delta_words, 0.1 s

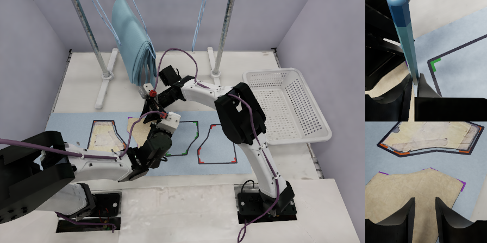R -141 630 325, -83 26 -49, -51 -1 86, 24. L -63 620 289, 17 33 93, 92 29 -27, 7. Camera 692, 2 90 44, 100 -3 0

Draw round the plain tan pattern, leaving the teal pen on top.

R left 1 down 9 near 9 ccw 1 tipright 1 open 1 L left 2 down 11 away 1 tipaway 1 ccw 1 tipleft 2 close 7
